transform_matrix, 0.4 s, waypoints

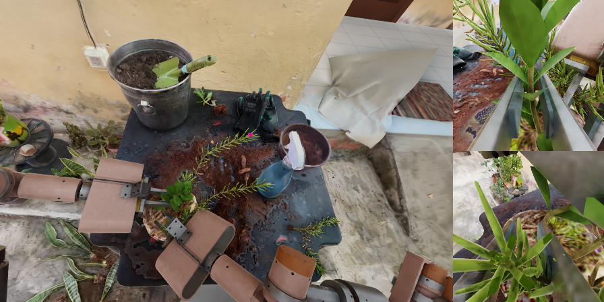R 381 191 117, 60 62 -50, 72 -70 0, 20. L 416 167 159, -7 -94 -34, -100 7 1, 15. Camera 269 117 605, 51 -17 -84, -12 -99 12
right matrix: 0.344 0.719 0.605 0.381 0.358 -0.695 0.623 0.191 0.868 0.002 -0.496 0.117; gripper: 0.020
left matrix: -0.012 -0.998 -0.069 0.416 -0.337 0.069 -0.939 0.167 0.941 0.012 -0.337 0.159; gripper: 0.015

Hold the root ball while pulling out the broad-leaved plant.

right matrix: 0.346 0.717 0.605 0.380 0.358 -0.697 0.621 0.194 0.867 0.002 -0.498 0.100
left matrix: -0.019 -0.998 -0.064 0.416 -0.342 0.066 -0.937 0.167 0.940 0.004 -0.342 0.159; gripper: 0.014
